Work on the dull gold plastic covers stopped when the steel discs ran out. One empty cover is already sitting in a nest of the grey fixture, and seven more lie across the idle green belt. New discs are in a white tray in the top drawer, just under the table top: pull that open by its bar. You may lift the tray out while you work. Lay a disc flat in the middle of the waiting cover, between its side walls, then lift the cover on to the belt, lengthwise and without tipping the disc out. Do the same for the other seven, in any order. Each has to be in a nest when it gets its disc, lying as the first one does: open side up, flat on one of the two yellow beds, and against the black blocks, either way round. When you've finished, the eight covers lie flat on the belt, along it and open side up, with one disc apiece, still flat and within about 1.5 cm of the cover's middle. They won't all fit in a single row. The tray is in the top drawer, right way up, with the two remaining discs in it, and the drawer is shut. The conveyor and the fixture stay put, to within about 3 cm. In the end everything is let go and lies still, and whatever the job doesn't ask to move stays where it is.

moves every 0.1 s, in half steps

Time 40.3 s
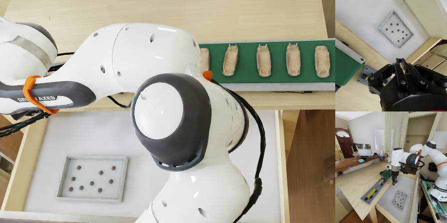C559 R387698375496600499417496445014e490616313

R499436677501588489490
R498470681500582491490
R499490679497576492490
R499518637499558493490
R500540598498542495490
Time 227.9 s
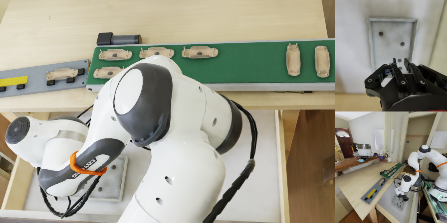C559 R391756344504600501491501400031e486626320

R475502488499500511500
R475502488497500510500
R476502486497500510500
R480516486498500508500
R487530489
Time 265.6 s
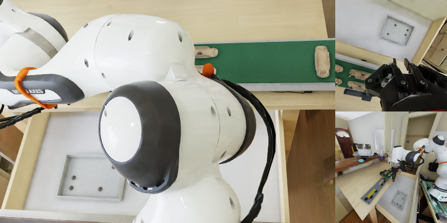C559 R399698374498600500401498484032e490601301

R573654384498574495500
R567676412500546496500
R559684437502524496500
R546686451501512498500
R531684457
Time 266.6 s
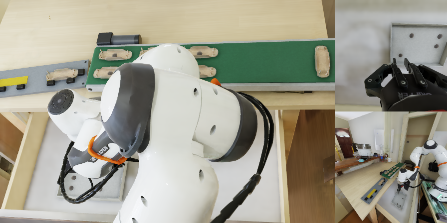C559 R415754358503600501400503509032e488611311

R480524490498502508500
R482510491499502506500
R484506488499502506500
R485506486
R485506484
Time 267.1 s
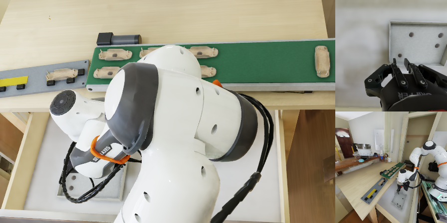C559 R414755359502600501400502509032e488613312

R487520485
R492534485
R494542488
R495544493
R494532499
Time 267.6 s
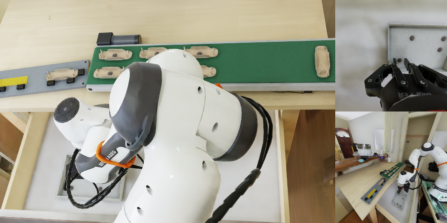C559 R414761356501600500400501509032e488617314

R494518504
R495508506
R497502505
R497500505
hold
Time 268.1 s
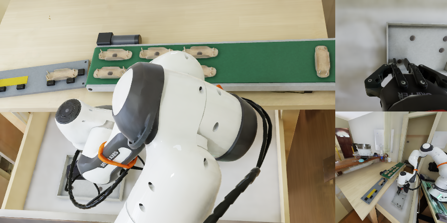C559 R413763357500600500400500510032e488619316

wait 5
R500502500
R500504500
R500506500
R500508500
R500508500
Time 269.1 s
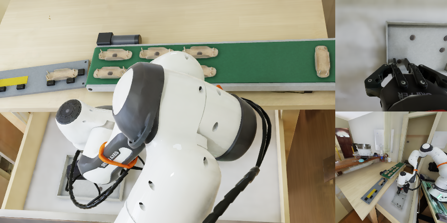C559 R413763357500600500400500510032e488619316

R500508500
R500506500
R500506500
R500506500
R500506500
R500506500
R500506500
R500506500500500500474
R500506500500500500474
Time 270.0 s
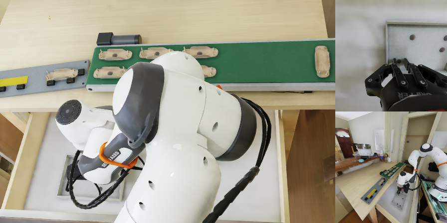C559 R413763357500600500400500510024e488619316

R500506500500500500476
R502502496498500499486
R503502495498500499491
R503502495498500499492
R503502495498500499492
R503502495
R503502495
R503502495
R503502495
R503484495
R503466495
R502418496
R502368496
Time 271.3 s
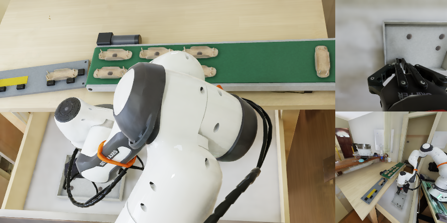C559 R411760358497600500401497512014e489618314

R499324497
R503302495502492492490
R498298495502488487490
R494306495502484486490
R488316503500482487490
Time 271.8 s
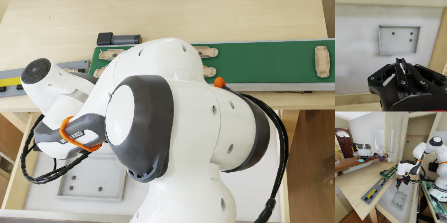C559 R404725362495600501401495510014e491603302

R481324511500480487490
R475336539499480488490
R467344564498480490490
R463374600497482492490
R457400628497484492490
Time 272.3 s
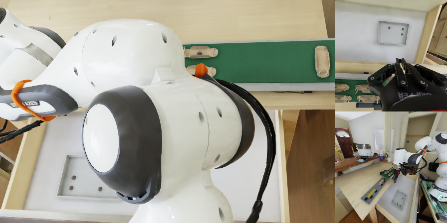C559 R397699372497600501400497503014e487597298

R455436649497488492490
R453460662496492494490
R456484656495494496490
R457502650492494498490
R468530609491494500490
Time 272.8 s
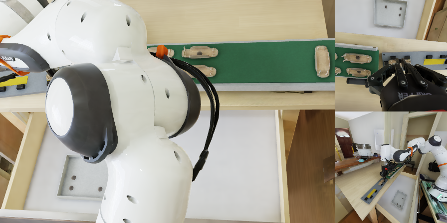C559 R389695403500600503400500502014e470605314

R478554574493492501490
R490554540496492500490
R498540519496492500490
R498510513500492500490
R497486510502492501490
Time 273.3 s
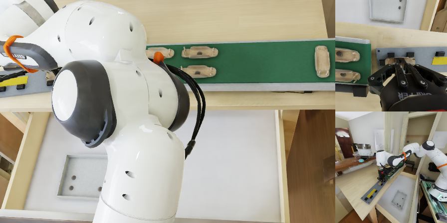C559 R387707409500600499400500502014e466616322

R496474509503492499490
R497472507503492499490
R497472507503492499490
R497474505503492499490
R500476504
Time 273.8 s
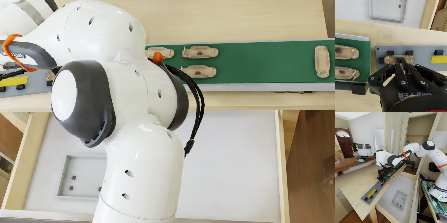C559 R386706410499600500400499500014e465616322

R503480499
R504486495
R507490495
R505494494
R504498495
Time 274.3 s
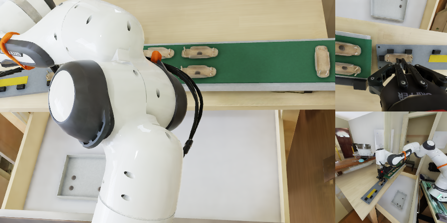C559 R387704411500600501400500498014e465615322

R503502495
R500502496
R500502496
R500502496
R500502496
R500502496
R500502496
R500502496
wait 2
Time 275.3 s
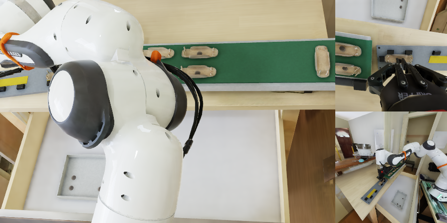C559 R387704410500600500400500498014e465615322

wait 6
R498508504
R497520505
R498526504
R498530504
R495524506
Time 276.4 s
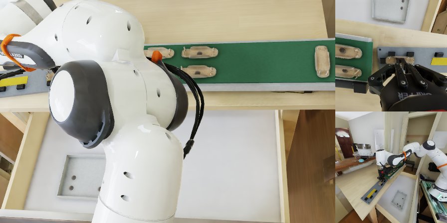C559 R388706409501600499400501498014e465615322

R494518508
R493514510
R492512512
R492512512
R492512512
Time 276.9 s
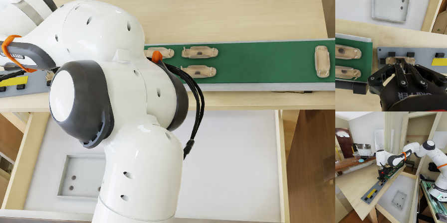C559 R388706409501600499400501498014e466615322

R493512510
R492510507
R495508506
R496504505
R496502505
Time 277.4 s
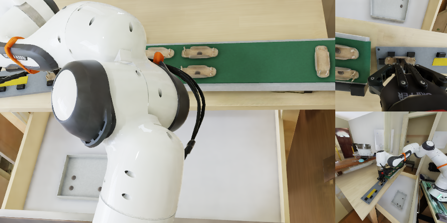C559 R387708410500600500400500498014e466616322

R496498503
R498498504
R499496502
R501496503
hold
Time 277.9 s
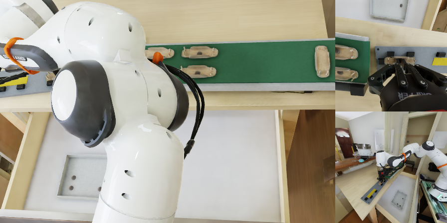C559 R387708410500600500400500498014e465616322

hold
hold
hold
hold
hold
R499500497498500499514
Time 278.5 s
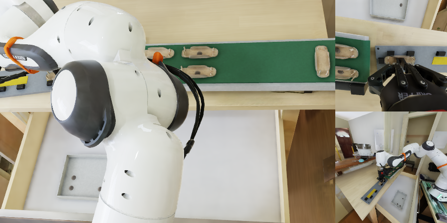C559 R387708410500600501400500499014e465616322

R501500498498500499509
R501500498498500499509
hold
hold
hold
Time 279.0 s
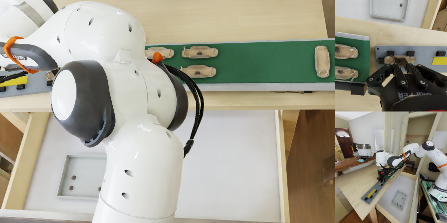C559 R387708410500600500400500499022e465616323

hold
hold
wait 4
R501484498
R501468498
R501458498499496502500
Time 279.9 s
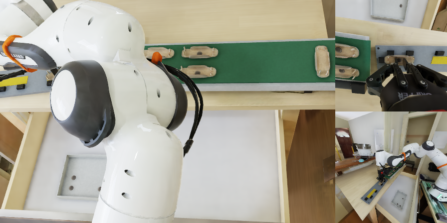C559 R386706410500600500400500499022e465616322

R502456496499492502500
R504466495499464502500
R509476495500436500500
R512486494500408500500
R511492496500392500500
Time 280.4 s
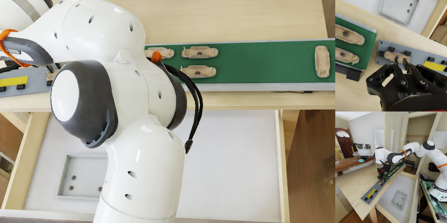C559 R386701410500600500405500468022e466616322

R509498500500382500500
R508504502501378503500
R505506503501376503526
R505506504501376503526
R505504504501382503523
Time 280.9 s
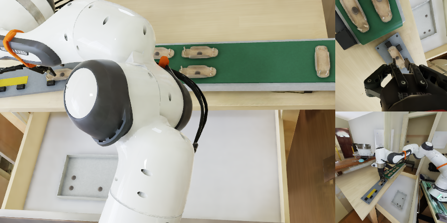C559 R387701409501600499454499411039e468619323

R503502504501390503514
R502500505501414503505
R502498505503434504500
R502498505504458502500
R504496506504476502500
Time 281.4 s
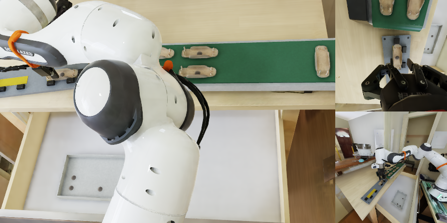C559 R387702409500600498496498400049e470622325

R505496504504486502500
R505496504504490502500
R505496504504492502500
R505496504504494500500
R503496504
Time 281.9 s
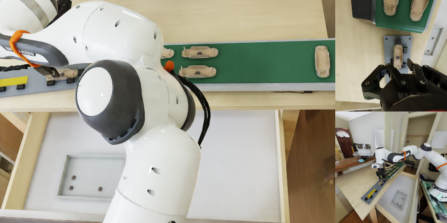C559 R387701410500600499500499400049e470623325

hold
hold
R500502496
R499502497
hold
